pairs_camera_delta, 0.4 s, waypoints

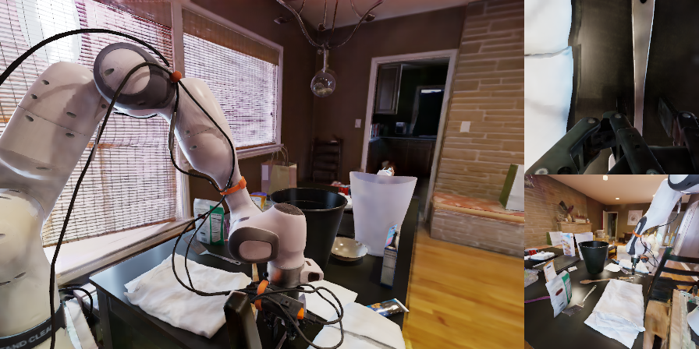R 48 415 647, -3 98 19, -86 -13 50, 38. Camera 556, 1 -98 -21

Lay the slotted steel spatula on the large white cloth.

position x=+0 y=+0 z=+0 grip=-37
